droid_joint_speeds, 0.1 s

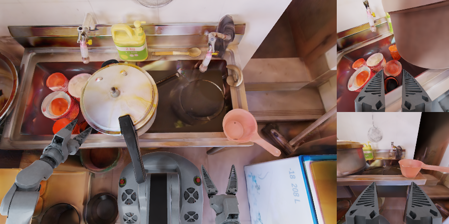R joints -144 5 8 -167 4 -24 6, 354 -258 340, 93 0 -37, 0 -100 0, 119. L joints 81 47 -20 -133 -28 71 -22, 553 348 304, 74 -15 -66, -38 -90 -22, 65. Camera 325 -49 1186, 31 0 -95, -1 -100 0

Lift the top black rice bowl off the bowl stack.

[0.00, 0.00, 0.00, 0.00, 0.00, 0.00, 0.00, 0.01, -1.18, 0.96, 1.43, 0.90, 0.06, -0.41, -0.63, 0.58]
